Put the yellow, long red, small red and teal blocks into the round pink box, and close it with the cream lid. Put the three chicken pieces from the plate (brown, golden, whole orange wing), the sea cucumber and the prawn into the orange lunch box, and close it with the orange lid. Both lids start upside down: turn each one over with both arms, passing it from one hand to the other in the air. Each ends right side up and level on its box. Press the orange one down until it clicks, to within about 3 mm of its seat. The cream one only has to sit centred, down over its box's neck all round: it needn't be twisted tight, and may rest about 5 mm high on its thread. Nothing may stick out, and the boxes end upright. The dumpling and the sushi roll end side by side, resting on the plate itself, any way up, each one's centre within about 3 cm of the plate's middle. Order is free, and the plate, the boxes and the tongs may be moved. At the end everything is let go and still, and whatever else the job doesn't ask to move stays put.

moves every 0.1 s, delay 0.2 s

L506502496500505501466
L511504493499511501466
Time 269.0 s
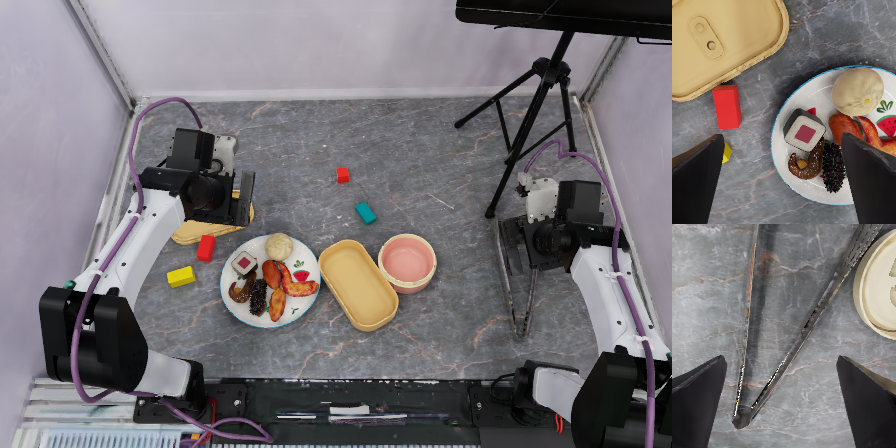C560 R588718358497587549598492519085 L443708377509587549599498484084

L518506488499518502476
L523506485499524502500
L526507482499527502500
L527505482500529502500
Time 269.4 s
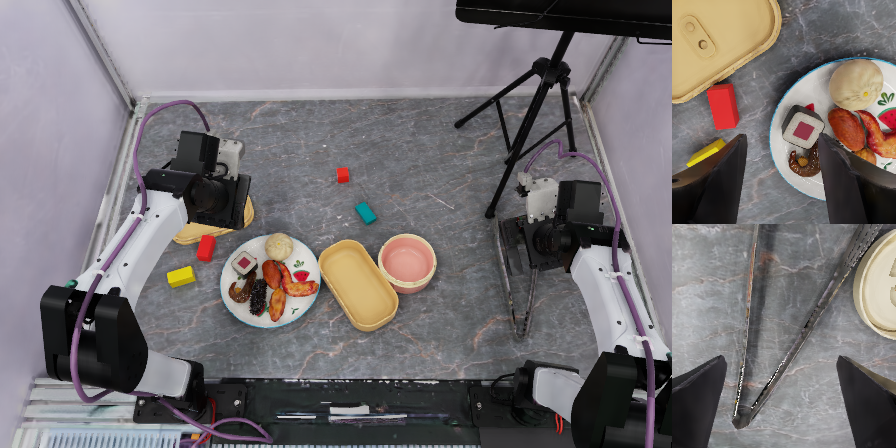C560 R588718358497587549598492519085 L446711375512588545597500474050

L527504481500529502500
L527502481500529501500
L527502481500529501500
L526502480500529501500
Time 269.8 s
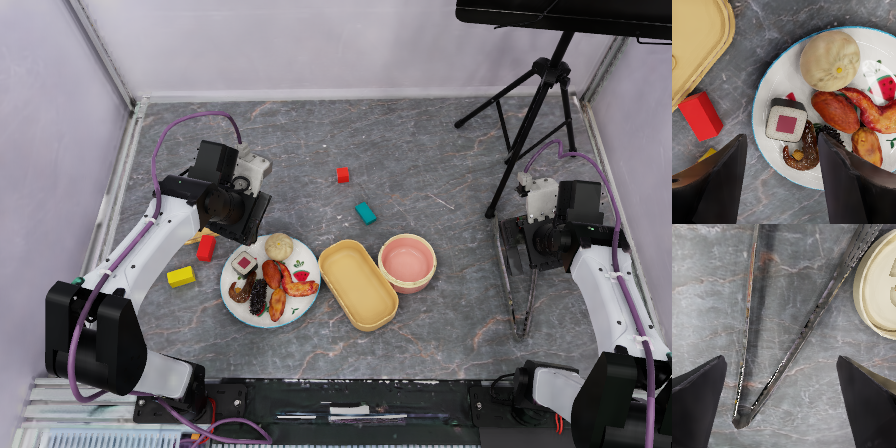C560 R588718358497587549598492519085 L453714370520590539587502450050

L526503479500530501500
L526504479499530501500
L526504479499530501500
L526505479499529501500
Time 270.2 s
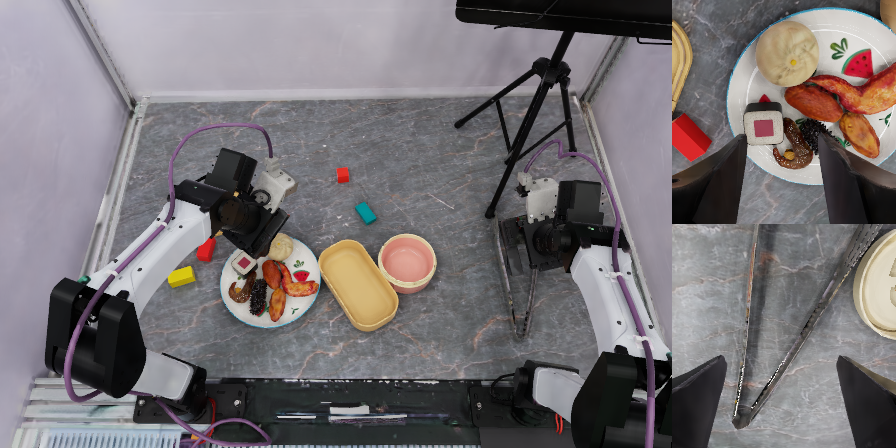C560 R588718358497587549598492519085 L459716365527591533573503432050

L526507478498529501500
L525509477497529502500
L525511477496529502500
L524512477496529502500
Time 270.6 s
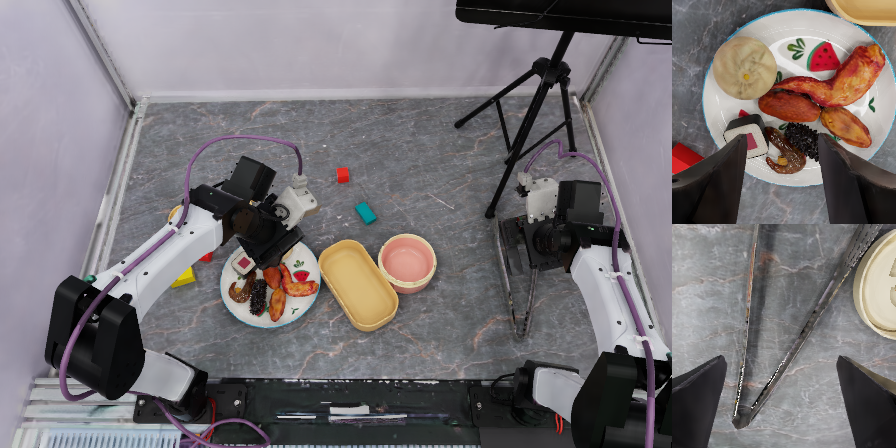C560 R588718358497587549598492519085 L466717360532591525553505415050

L523510478496528502500
L521508480497526501500
L519506482497522501500
L515506486497518500500
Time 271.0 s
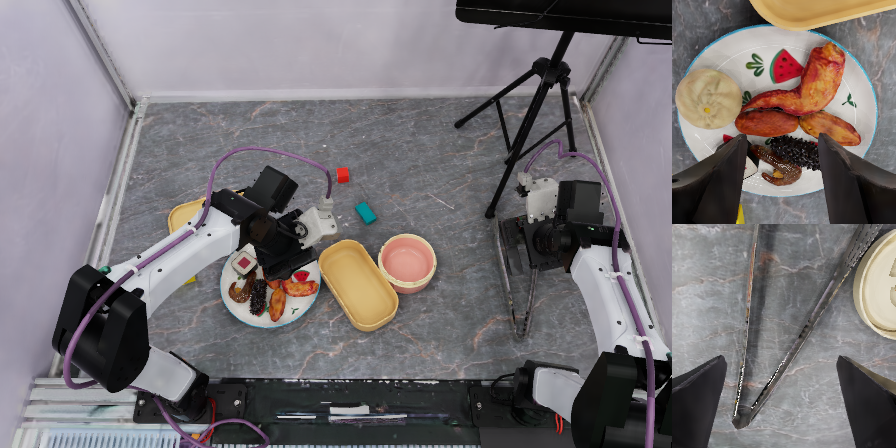C560 R588718358497587549598492519085 L473721354534593513527504404050

L512506490497515499500
L509506492497513499500
L509506492498512499500
L510506492498512499500
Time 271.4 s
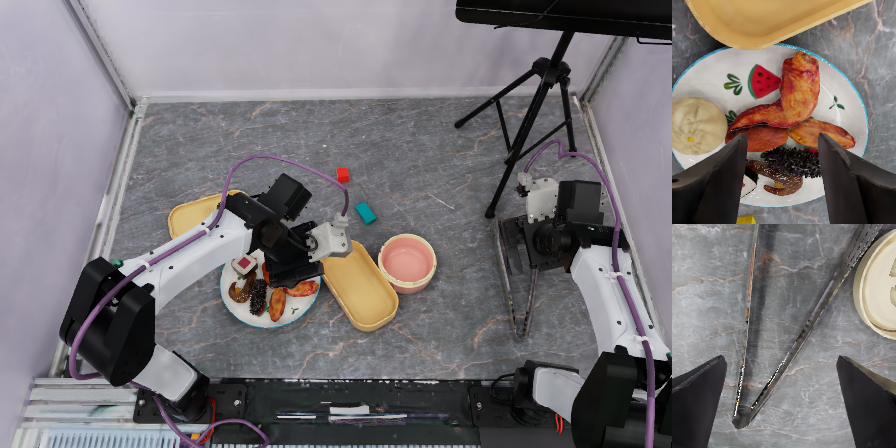C560 R588718358497587549598492519085 L475723351533594508515503401050

L510507491498512499500
L509507492497510498500
L507505493498507498500
L506503494498505498500
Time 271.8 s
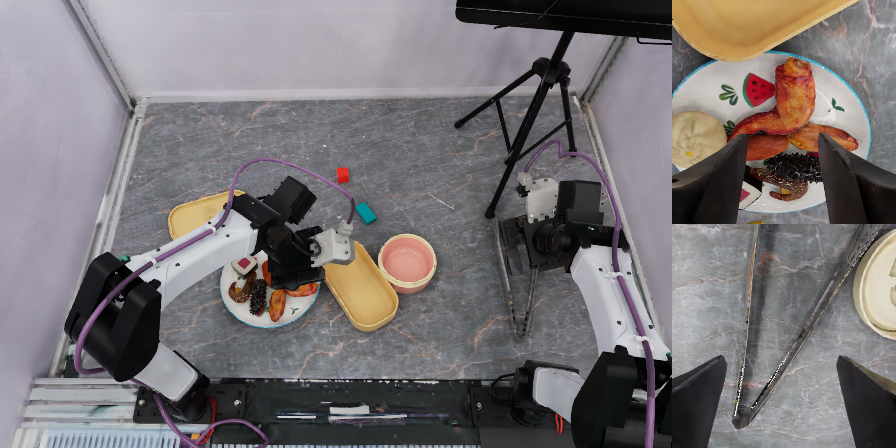C560 R588718358497587549598492519085 L476724351533594505506503400050

L506502495498504498500
L506501495498504498500
L506501495498504498500
L506500496498503498500
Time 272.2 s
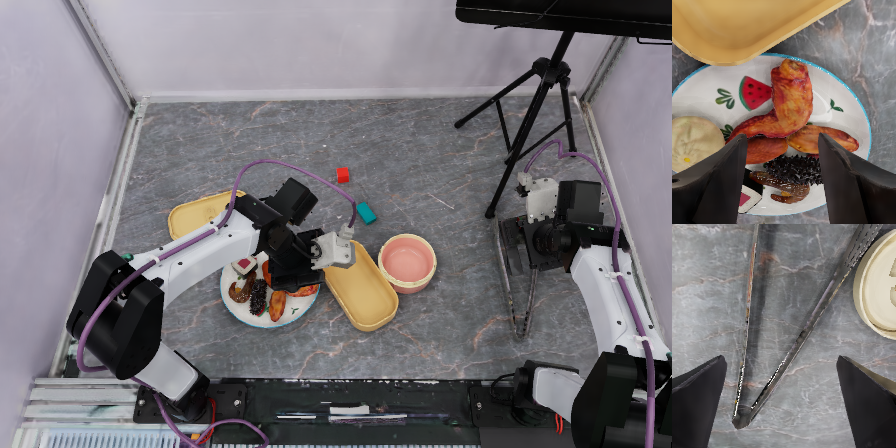C560 R588718358497587549598492519085 L476725350533594503504502400050

L504500497499502498500
L502500499
hold
hold
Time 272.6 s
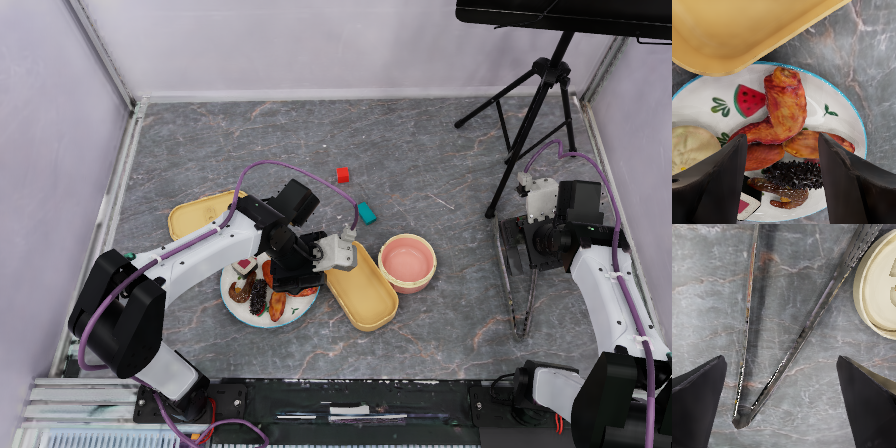C560 R588718358497587549598492519085 L477726349534594501501501400050

hold
hold
L500507501
L500514501
L500514501500499500500
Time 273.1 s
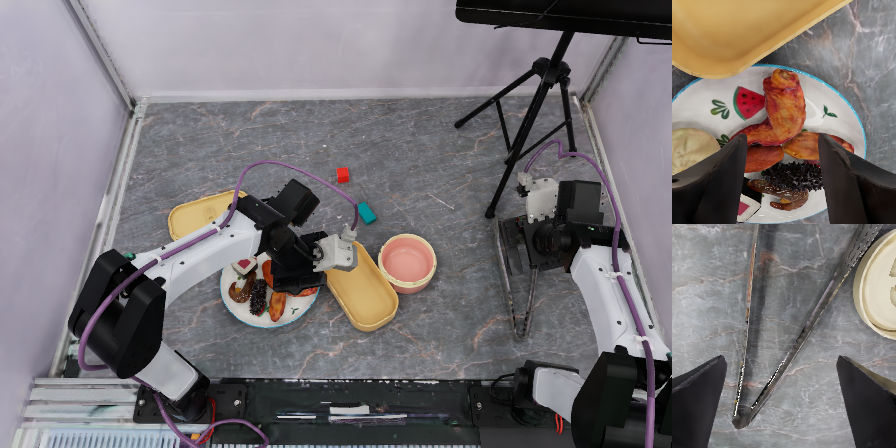C560 R588718358497587549598492519085 L478726349535594501501501400050

L500515502
L501513503
L501513503
L500512502
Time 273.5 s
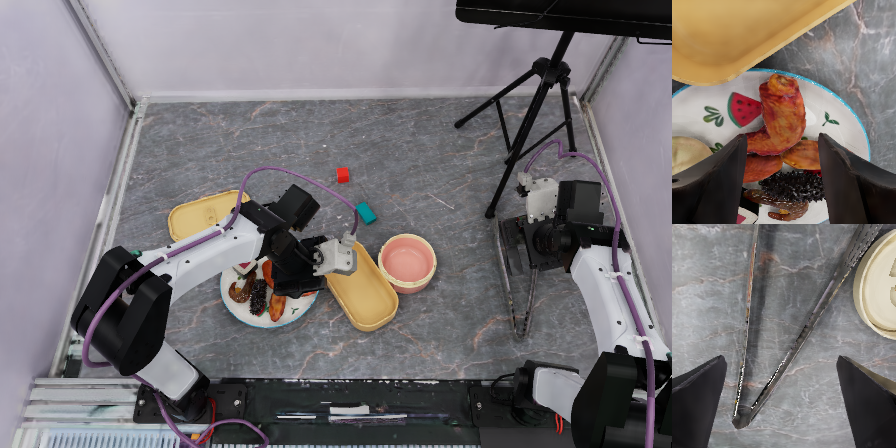C560 R588718358497587549598492519085 L477730349535594501501500400050

L501509502
L501508502
L501509502
L500510501
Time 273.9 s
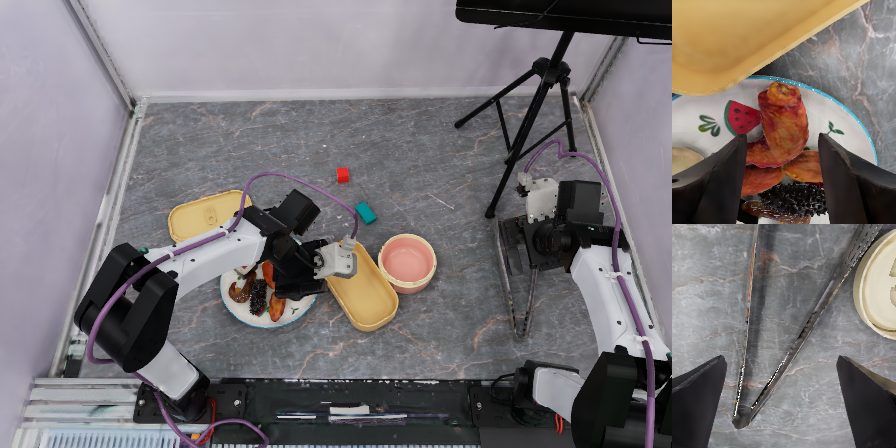C560 R588718358497587549598492519085 L478733349535594501501501400050

L500508501
L500505501
L500502502
hold
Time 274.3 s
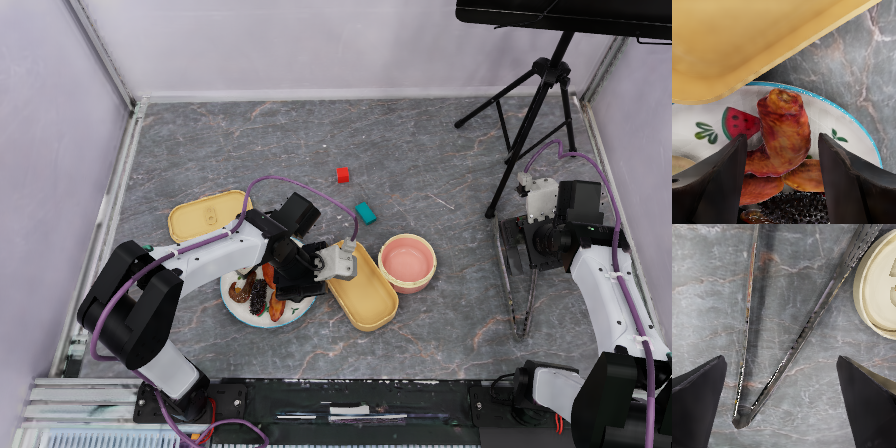C560 R588718358497587549598492519085 L478735349535594501501501400050

hold
L499502500
hold
hold
hold
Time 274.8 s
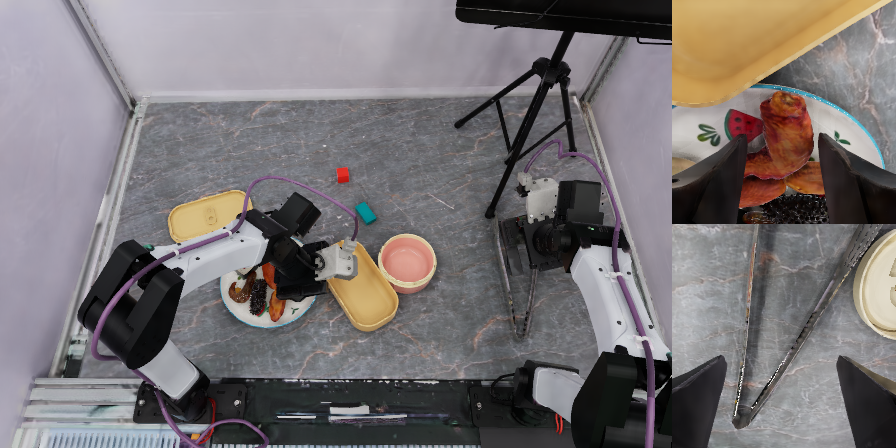C560 R588718358497587549598492519085 L478735349535594501501501400050

hold
hold
L499500500500499500460
L499500500500499500460
L500500500500499500461
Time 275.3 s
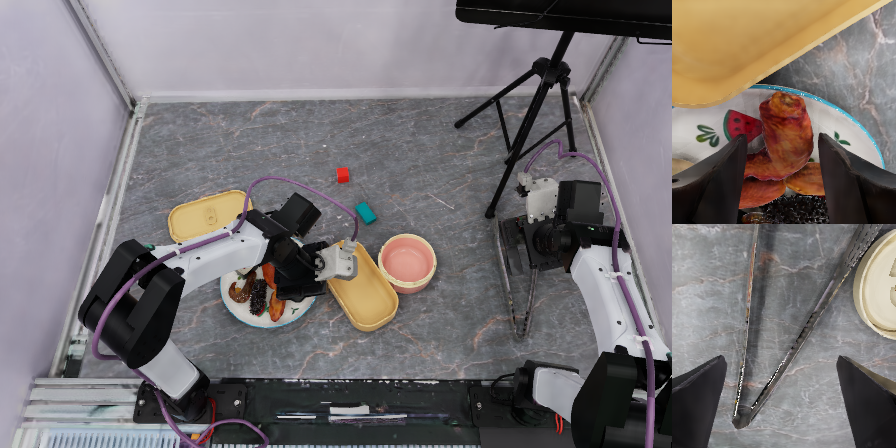C560 R588718358497587549598492519085 L478736349535594501501501400045

L499499500500499500465
L499499500500499500465
L499499500500499500465
L500485499
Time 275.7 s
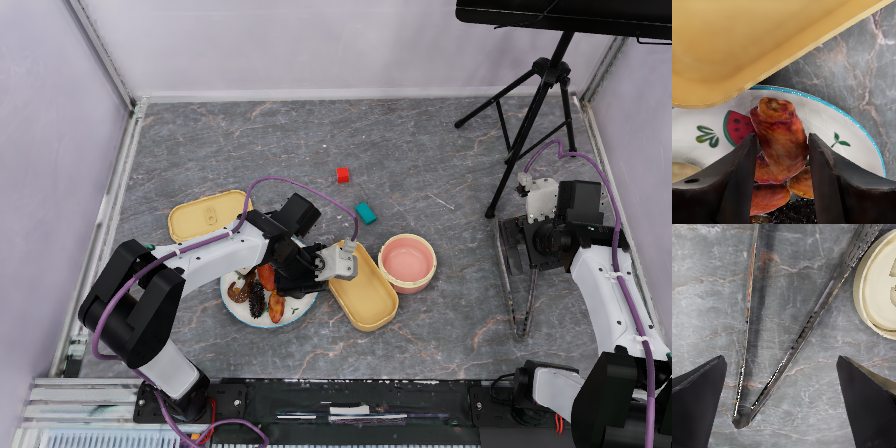C560 R588718358497587549598492519085 L478736349535594501501501400036

L500471499
L500451499
L503431502
L520430497500497500490
L532441487497494501490
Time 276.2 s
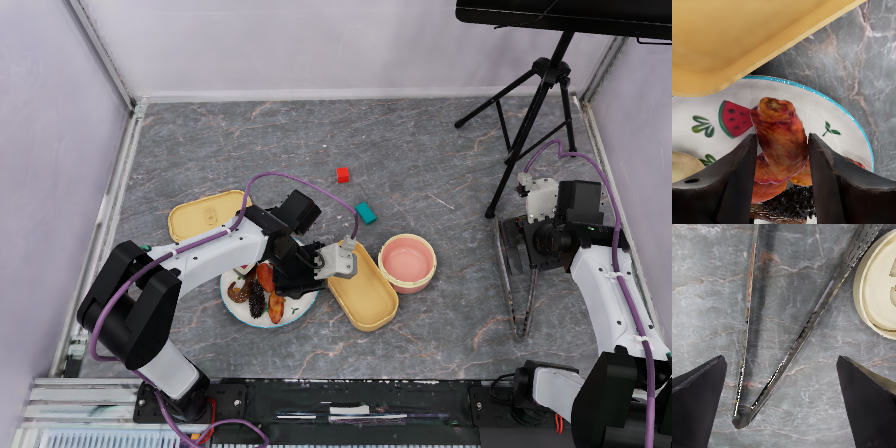C560 R588718358497587549598492519085 L478731348534594499502499400036

L539467477493493504490
L538489475491491506490
L531501481491489507490
L533502485493488507490
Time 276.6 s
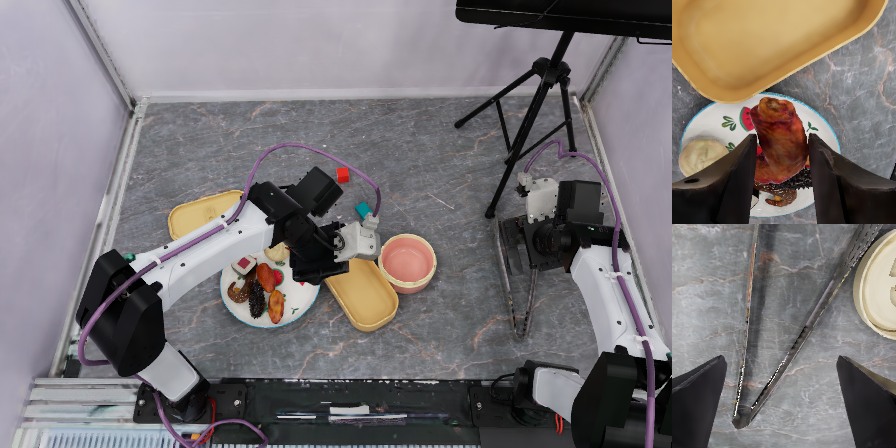C560 R588718358497587549598492519085 L491714345537593498504497400036

L536496489496488504490
L536494492498489503490
L527494494499491502490
L521497497499492502490
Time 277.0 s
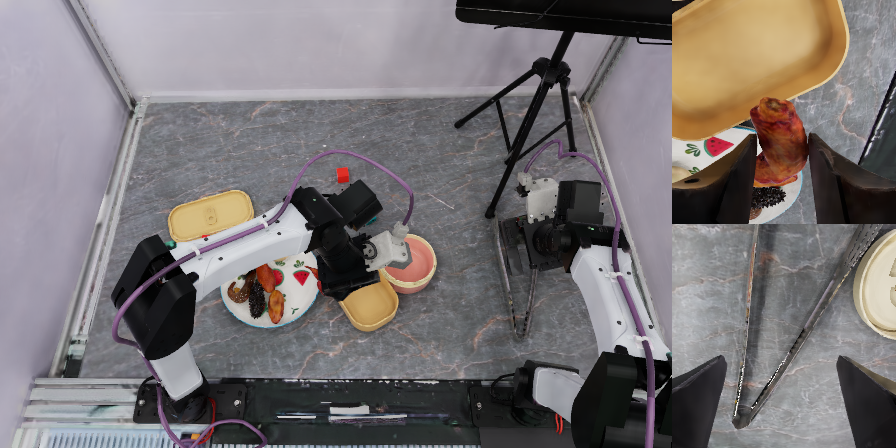C560 R588718358497587549598492519085 L502717339531595493513489402036

L517499499500493502490
L516500500500495502490
L516499500501496501490
L515498501501497500490
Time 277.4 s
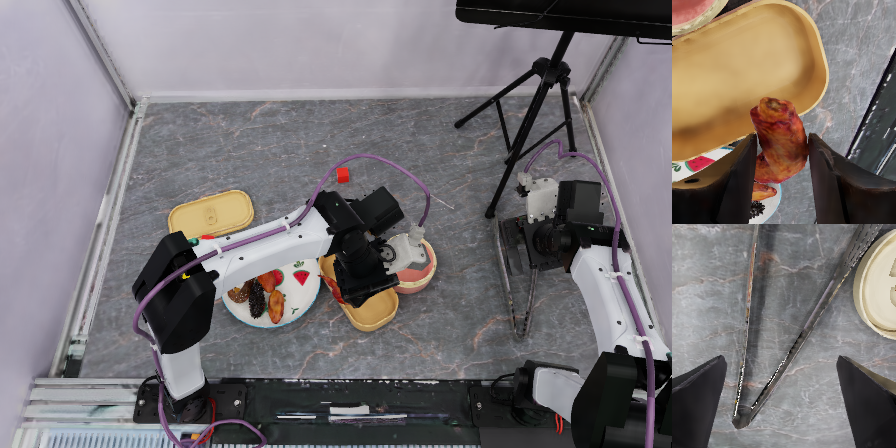C560 R588718358497587549598492519085 L506719337530595492520486403036

L514496502502497500490
L514496503502498499490
L515496503503498499490
L515496503503499499490
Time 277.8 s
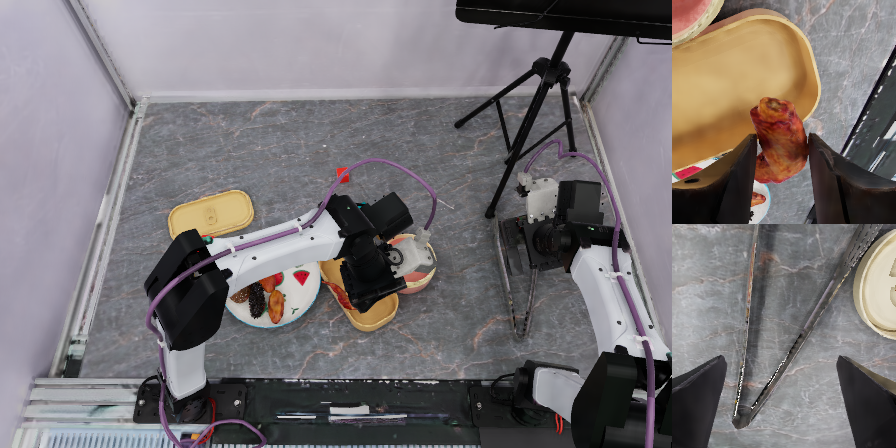C560 R588718358497587549598492519085 L509721336528596491523484404036

L514495504503499498490
L512493506504500498490
L509492506504500498490
L509492507504500498490
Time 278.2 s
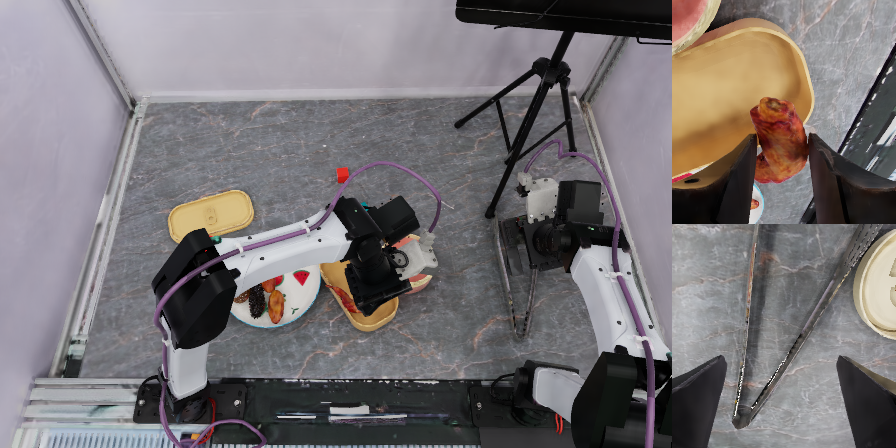C560 R588718358497587549598492519085 L510722335527596490525483405036

L509492507504500498490
L509492507504500498490
L507493505504501498490
L503497503
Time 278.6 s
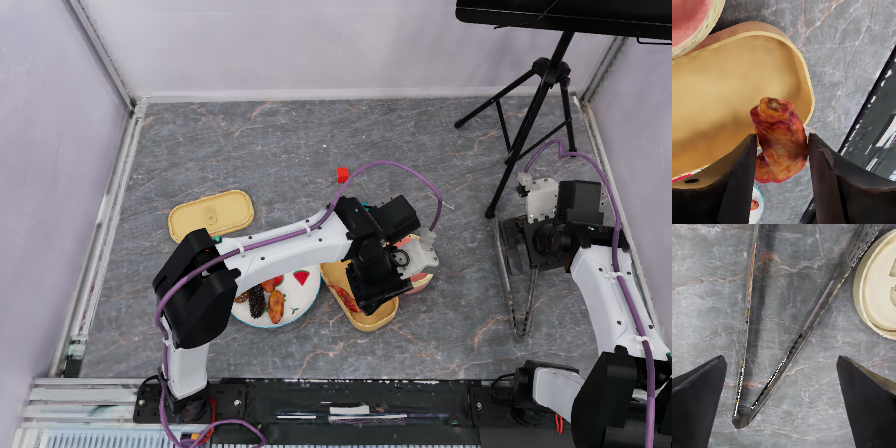C560 R588718358497587549598492519085 L512721336528596491525484405036

hold
hold
hold
hold
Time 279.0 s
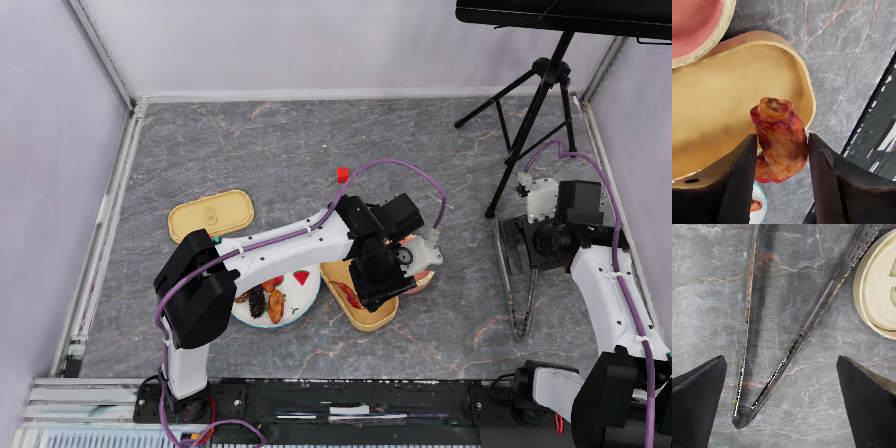C560 R588718358497587549598492519085 L513720336528596493525486404036

hold
L496500507502501499490
L493500512503502499490
L492501514503502500490
L489501514503502500490
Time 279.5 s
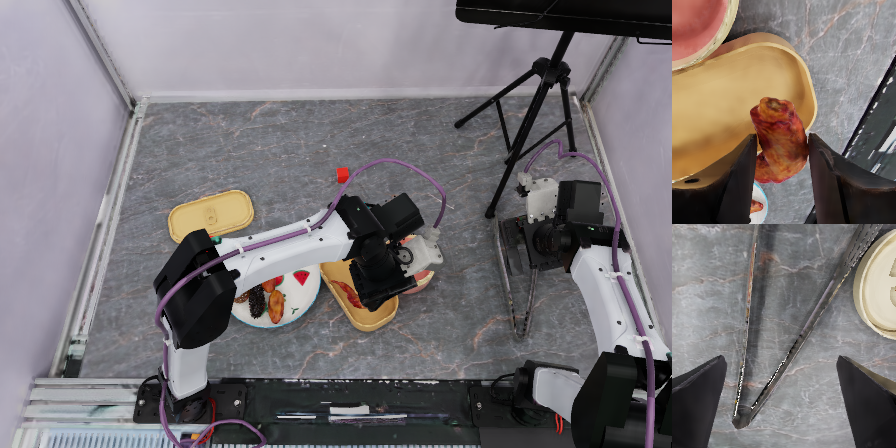C560 R588718358497587549598492519085 L513720337529595494524486404036

L488501514503502500490
L488502512503503500490
L488502510503503500490
L488502509503503500490
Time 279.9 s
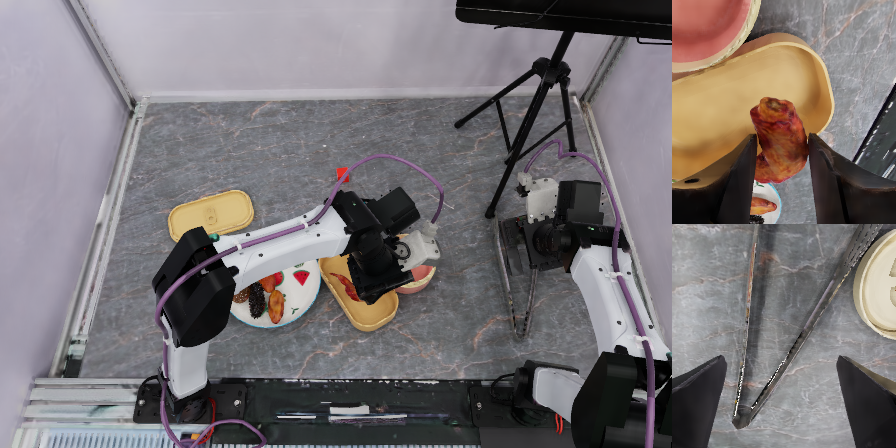C560 R588718358497587549598492519085 L512720341530595496523489403036

L487502508503503501490
L487501508503502500490
L489500506
L490499503
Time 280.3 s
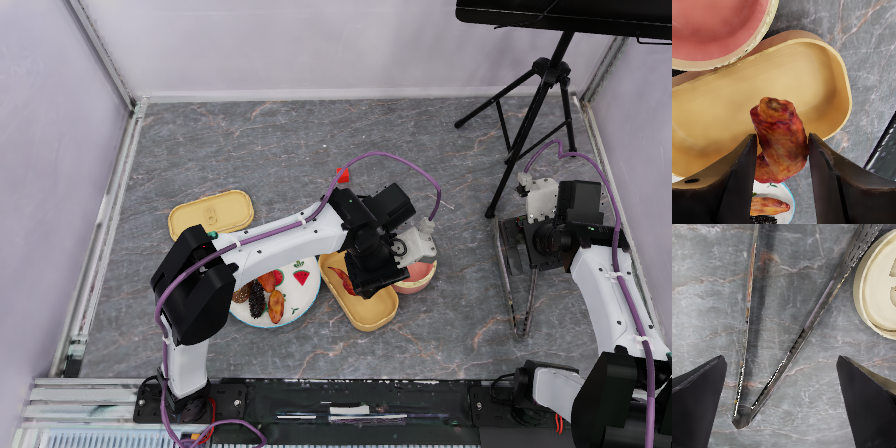C560 R588718358497587549598492519085 L511721343530595498520491402036

L492497501
L493497500
L492497500
L492497500
